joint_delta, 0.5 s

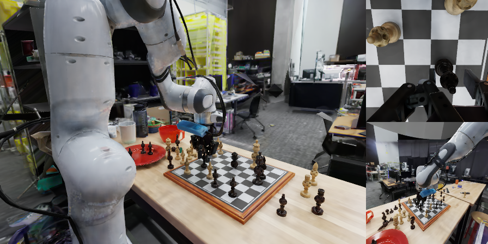R joints -1 3 15 -138 1 142 14, 479 130 58, -1 2 -100, 0 100 2, 39. Camera -100 -405 431, 64 73 -26, 75 -66 -3

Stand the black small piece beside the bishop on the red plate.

R500497501500480496521461
